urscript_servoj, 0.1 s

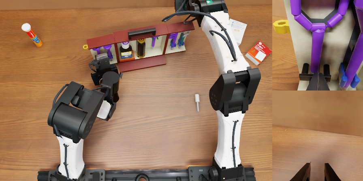R joints 9 136 133 -44 2 1, 623 -154 205, 70 9 -71, 14 -99 1, 20. L joints -23 121 39 64 -36 -12, 452 167 71, 93 25 -27, 26 -97 1, 0. Camera 31 36 919, 32 -1 -95, -3 -100 0
servoj([0.1613, 2.3740, 2.3257, -0.7691, 0.0264, 0.0148]) # right
rq_move(203) # right
servoj([-0.3975, 2.1090, 0.6724, 1.1182, -0.6320, -0.2091]) # left
rq_move(255) # left

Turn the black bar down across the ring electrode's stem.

servoj([-0.3968, 2.0457, 0.6364, 1.0575, -0.6228, -0.2096]) # left
